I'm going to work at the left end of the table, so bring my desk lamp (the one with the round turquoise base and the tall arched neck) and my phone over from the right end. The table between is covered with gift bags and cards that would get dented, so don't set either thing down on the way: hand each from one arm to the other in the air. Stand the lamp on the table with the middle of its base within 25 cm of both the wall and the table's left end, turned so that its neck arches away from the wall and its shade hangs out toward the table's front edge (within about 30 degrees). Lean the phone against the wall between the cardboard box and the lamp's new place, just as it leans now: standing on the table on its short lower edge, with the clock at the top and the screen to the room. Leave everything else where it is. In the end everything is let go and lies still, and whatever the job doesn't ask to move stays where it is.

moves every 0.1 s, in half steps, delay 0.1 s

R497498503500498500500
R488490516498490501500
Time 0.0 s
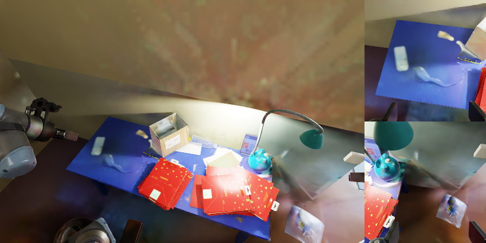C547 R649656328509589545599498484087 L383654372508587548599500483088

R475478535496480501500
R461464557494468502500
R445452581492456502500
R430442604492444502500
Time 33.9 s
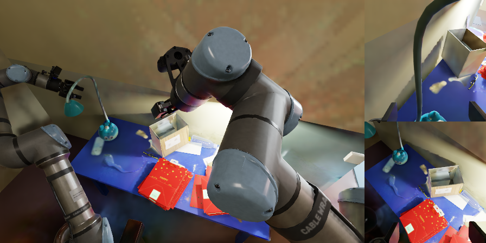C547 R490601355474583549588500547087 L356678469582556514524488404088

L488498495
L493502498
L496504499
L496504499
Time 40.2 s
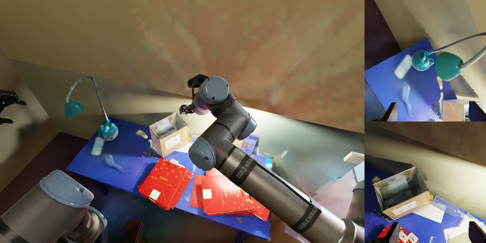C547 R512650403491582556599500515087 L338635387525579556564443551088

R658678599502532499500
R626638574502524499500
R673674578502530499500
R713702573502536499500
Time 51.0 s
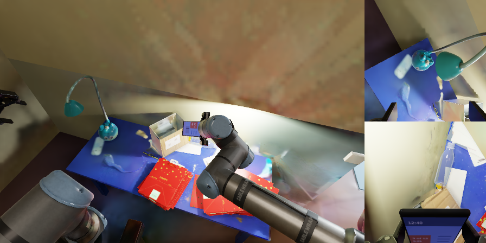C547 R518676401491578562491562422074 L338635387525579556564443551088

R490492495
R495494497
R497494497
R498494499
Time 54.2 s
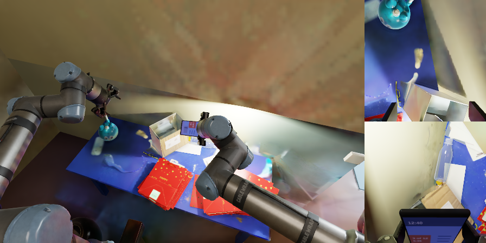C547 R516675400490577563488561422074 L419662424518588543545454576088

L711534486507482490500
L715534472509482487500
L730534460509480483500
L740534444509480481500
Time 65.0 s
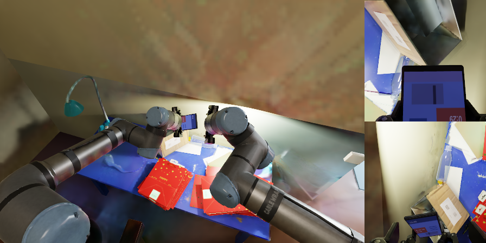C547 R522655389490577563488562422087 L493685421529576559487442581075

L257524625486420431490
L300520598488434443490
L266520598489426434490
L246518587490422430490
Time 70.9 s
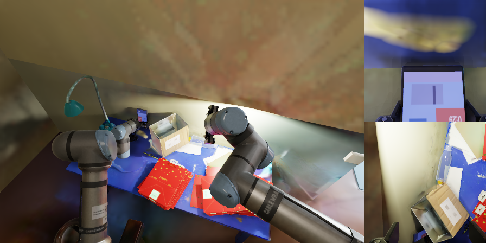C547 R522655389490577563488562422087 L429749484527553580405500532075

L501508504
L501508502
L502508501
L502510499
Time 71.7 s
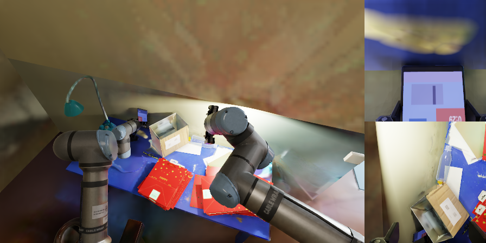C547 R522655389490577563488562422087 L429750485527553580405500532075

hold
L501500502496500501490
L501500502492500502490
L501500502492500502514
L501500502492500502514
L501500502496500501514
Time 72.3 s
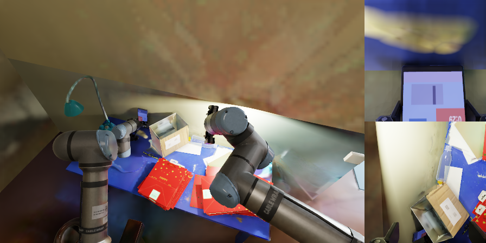C547 R522655389490577563488562422087 L429750485526555579405500532075

L500500500498500501514
L500498500498500501510
hold
hold
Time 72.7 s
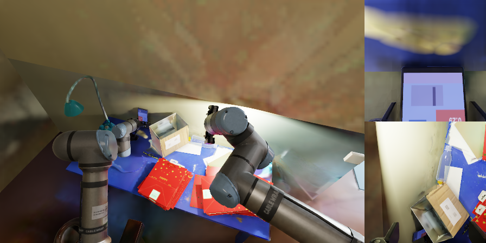C547 R522655389490577563488562422087 L429750485526556578405500532088

L500494500
L500496500
hold
hold
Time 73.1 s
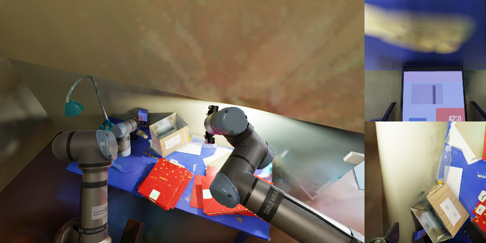C547 R522655389490577563488562422087 L429750485526557578405500532088

hold
L497486488
L493472477
L484436453
L478402431
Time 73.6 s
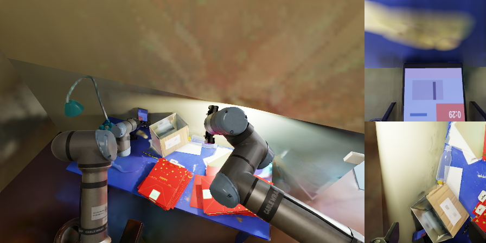C547 R522655389490577563488562422087 L429748484526557578405500532088

L471378417
L469362407
L471376417
L475394428
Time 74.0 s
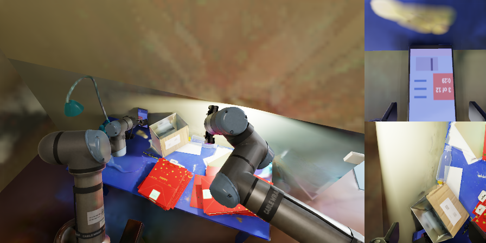C547 R522655389490577563488562422087 L426734476526556578405500532088

L483430451
L489458470
L493478483
L495492491
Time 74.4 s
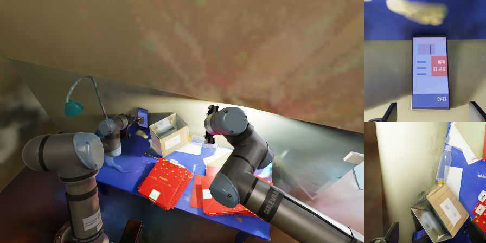C547 R522655389490577563488562422087 L424724469526556578405500532088

L496498495
hold
hold
hold
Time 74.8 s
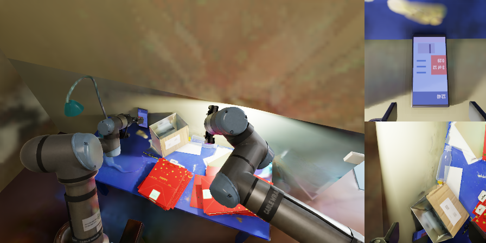C547 R522655389490577563488562422087 L424723468526557578405500532088

hold
hold
hold
hold
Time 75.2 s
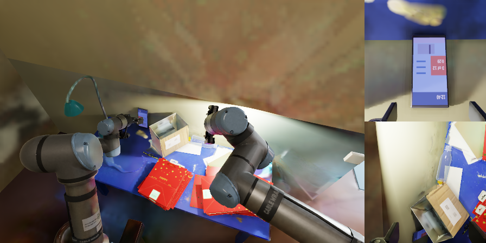C547 R522655389490577563488562422087 L424723468526557578405500532088

hold
hold
hold
hold
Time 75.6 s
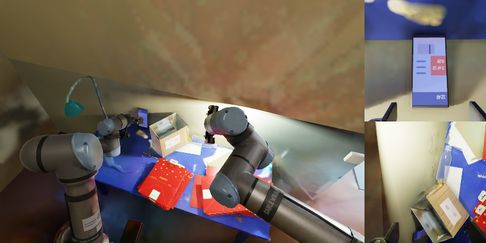C547 R522655389490577563488562422087 L424723468526557578405500532088

hold
hold
hold
hold
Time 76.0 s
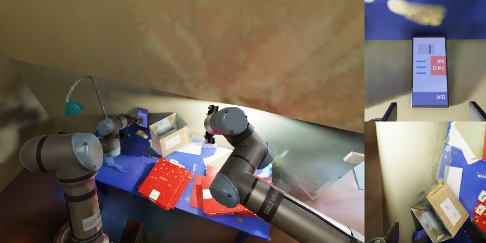C547 R522655389490577563488562422087 L424723468526557578405500532088

done
